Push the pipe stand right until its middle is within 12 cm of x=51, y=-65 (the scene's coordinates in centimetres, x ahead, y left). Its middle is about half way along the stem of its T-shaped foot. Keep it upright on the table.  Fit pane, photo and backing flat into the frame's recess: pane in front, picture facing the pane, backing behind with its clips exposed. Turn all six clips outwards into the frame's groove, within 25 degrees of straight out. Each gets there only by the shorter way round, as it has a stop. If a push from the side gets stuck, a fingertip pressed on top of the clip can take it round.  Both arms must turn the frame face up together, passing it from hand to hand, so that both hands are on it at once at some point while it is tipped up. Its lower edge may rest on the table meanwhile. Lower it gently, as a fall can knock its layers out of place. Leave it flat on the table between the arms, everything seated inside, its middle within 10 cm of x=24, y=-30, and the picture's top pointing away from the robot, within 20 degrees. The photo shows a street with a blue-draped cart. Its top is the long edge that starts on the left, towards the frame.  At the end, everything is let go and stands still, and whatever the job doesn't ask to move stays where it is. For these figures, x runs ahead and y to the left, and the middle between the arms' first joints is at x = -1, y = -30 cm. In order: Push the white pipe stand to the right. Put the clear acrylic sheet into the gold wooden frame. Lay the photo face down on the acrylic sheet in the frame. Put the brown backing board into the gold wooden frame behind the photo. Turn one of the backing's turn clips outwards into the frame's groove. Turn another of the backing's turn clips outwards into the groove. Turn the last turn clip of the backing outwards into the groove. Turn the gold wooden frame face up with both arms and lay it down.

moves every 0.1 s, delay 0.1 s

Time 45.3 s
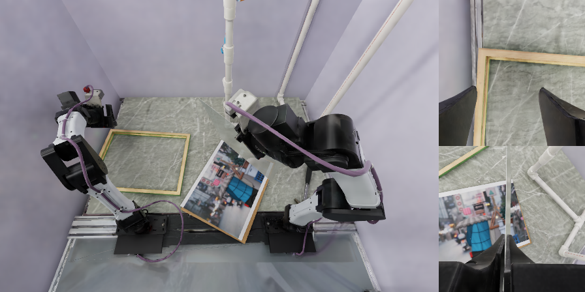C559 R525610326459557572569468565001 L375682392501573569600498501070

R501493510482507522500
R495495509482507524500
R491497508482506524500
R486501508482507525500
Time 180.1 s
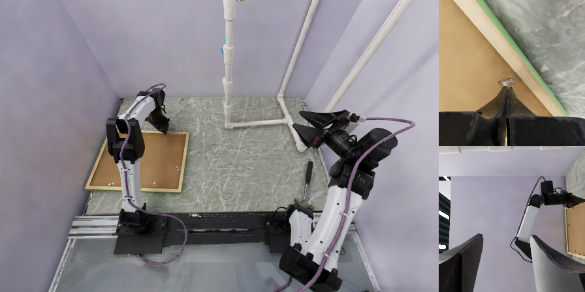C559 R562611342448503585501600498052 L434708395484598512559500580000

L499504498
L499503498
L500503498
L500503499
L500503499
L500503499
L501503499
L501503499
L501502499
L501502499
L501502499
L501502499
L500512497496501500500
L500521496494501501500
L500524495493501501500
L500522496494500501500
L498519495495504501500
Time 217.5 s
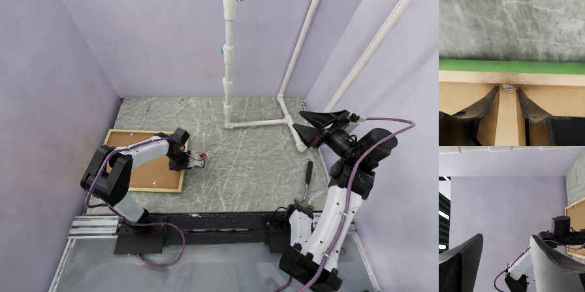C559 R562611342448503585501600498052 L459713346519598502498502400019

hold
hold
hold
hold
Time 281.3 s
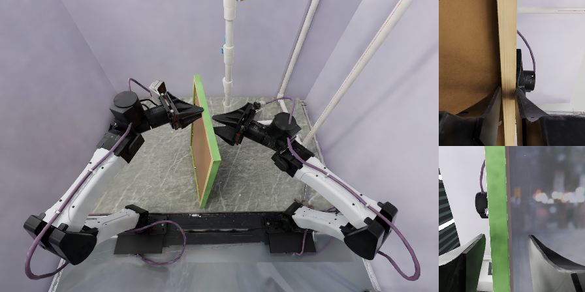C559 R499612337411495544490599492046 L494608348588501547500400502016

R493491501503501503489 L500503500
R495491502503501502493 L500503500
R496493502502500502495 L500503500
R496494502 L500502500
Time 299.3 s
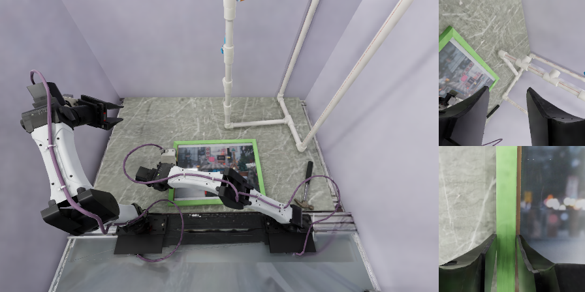C559 R452711335497575566600500504022 L417633367526560576519420557042

R505509497497499497511
R500507497497501500500
R499507497497501501500
R498506497497501502500
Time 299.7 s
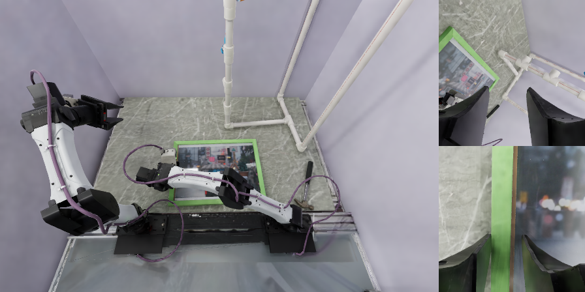C559 R453711335499576566600496506033 L417633367526560576519420557042

R498506497497501502500
R497500498497501503500
R496494498498501504500
R494472499499501509500
R491451499500501513500
R506434501500501513500
R518417504501501513500
R512419505502501515500
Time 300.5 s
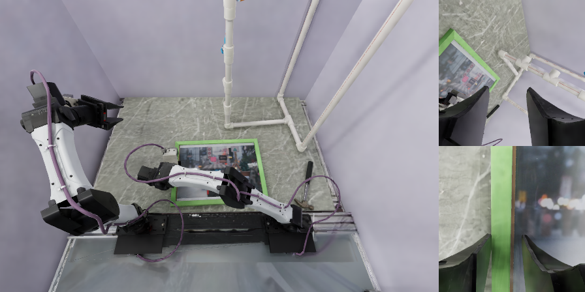C559 R458710334502578563600493506033 L417633367526560576519420557042

R498424507504501517500
R489438506505500519500
R492455503504500516500
R495459502504499516500
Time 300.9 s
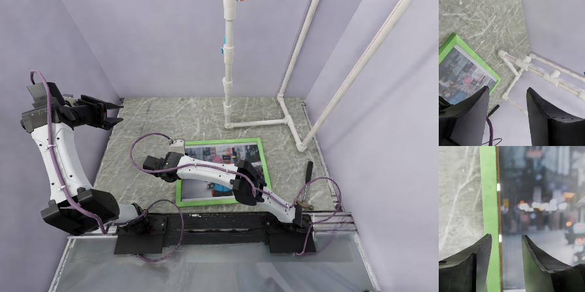C559 R466698336504578563600492504033 L417633367526560576519420557042

R491452505504500518500
R485446506505500521500
R479446507506500523500
R480452504505500522500
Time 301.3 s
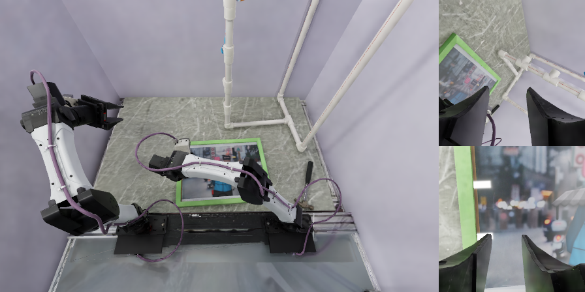C559 R473697336507578562599488504033 L417633367526560576519420557042

R479456504505499521500
R478456505505500521500
R478456505505500521500
R476456505505500521500
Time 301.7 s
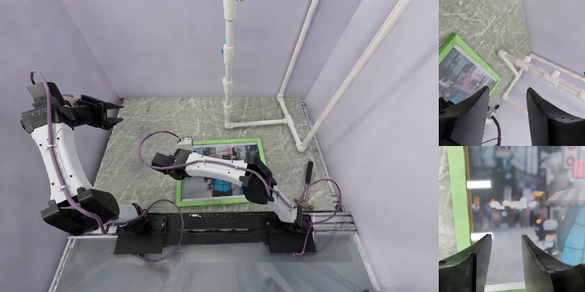C559 R475695337507579561599488505033 L417633367526560576519420557042

R475457504505500521500
R473458503506500521500
R472460503506500521500
R472460503506500521500
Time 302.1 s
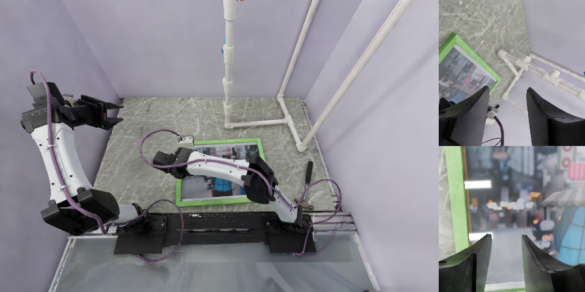C559 R476694337507579561599488504033 L417633367526560576519420557042

R471459503506500521500
R473461503505500520500
R476469502504500517500
R480480502503500513500
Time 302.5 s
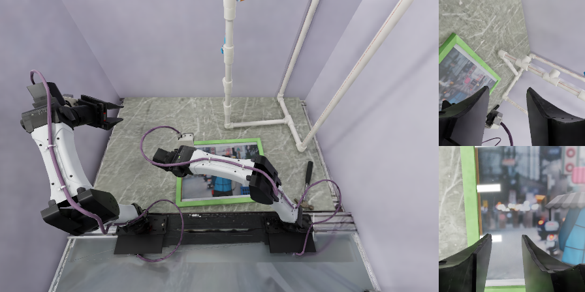C559 R474688338500577563600497504033 L417633367526560576519420557042

R484491501502500509500
R489498501501500505500
R493500501
R497501500
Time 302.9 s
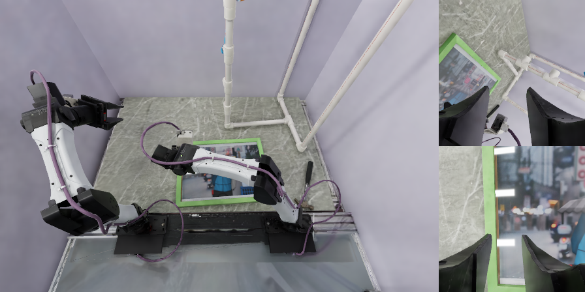C559 R470684339493576565600506504033 L417633367526560576519420557042

R499502499
R500503499
R501503499
R501503499
R501503499
R501503499
R501503499
R502504499
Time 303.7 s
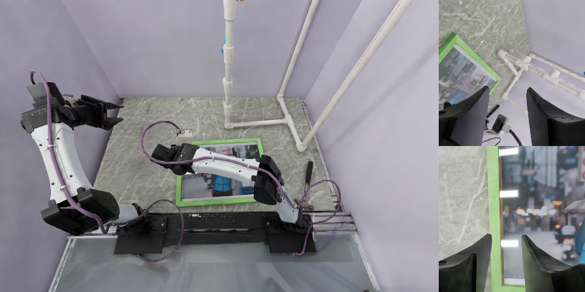C559 R469683339491575565600508504033 L417633367526560576519420557042

R502504499
R502504499
R502504499
R502504499
R502504500
R501504500
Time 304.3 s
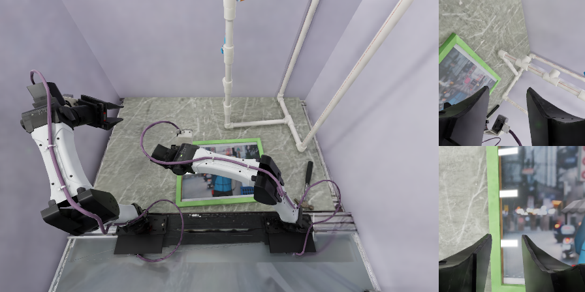C559 R469683339492575565600507504033 L417633367526560576519420557042

R501504500
R501503500
R501503500
hold
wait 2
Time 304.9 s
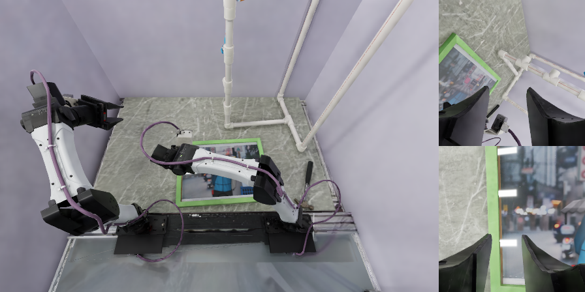C559 R469684339492575565600507504033 L417633367526560576519420557042

hold
hold
hold
hold
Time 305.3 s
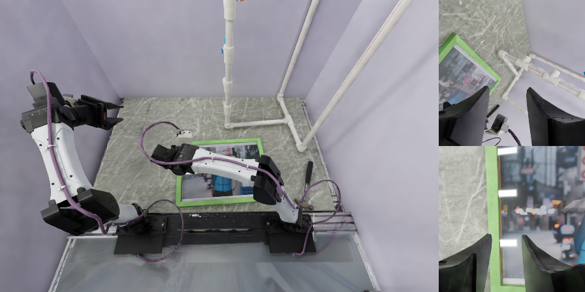C559 R469684339492575565600507504033 L417633367526560576519420557042

hold
hold
hold
hold
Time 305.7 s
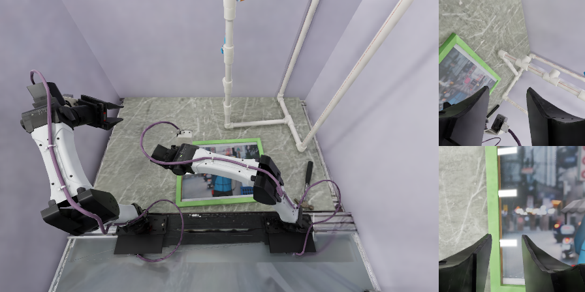C559 R469684339492575565600507504033 L417633367526560576519420557042

done
